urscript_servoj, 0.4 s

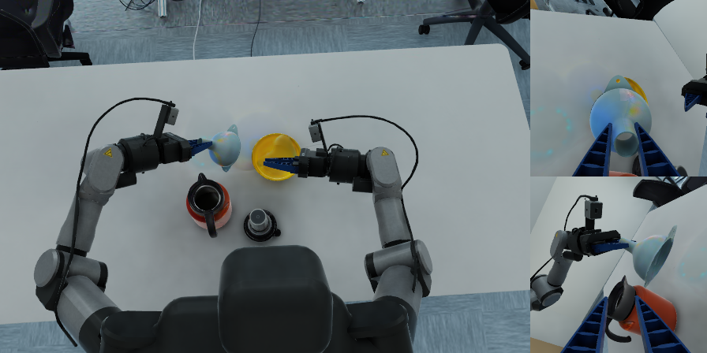R joints -37 -30 12 -54 60 -77 46, 443 -44 212, 14 99 -8, 55 -14 -83, 30. L joints -39 45 -21 -74 -76 -57 -67, 507 123 201, 37 -78 -50, -50 -62 60, 24. Camera 36 -15 1363, 31 -1 -95, -4 -100 0
servoj([-0.6536, -0.5193, 0.2009, -0.9420, 1.0473, -1.3478, 0.8035]) # right
rq_move(179) # right
servoj([-0.6820, 0.7881, -0.3730, -1.2829, -1.3219, -1.0027, -1.1755]) # left
rq_move(194) # left

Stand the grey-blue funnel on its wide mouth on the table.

servoj([-0.7673, -0.6056, 0.3535, -0.8758, 1.0581, -1.3659, 0.5871]) # right
servoj([-0.7999, 0.8160, -0.4940, -1.2891, -1.4985, -0.9939, -1.3146]) # left
rq_move(236) # left
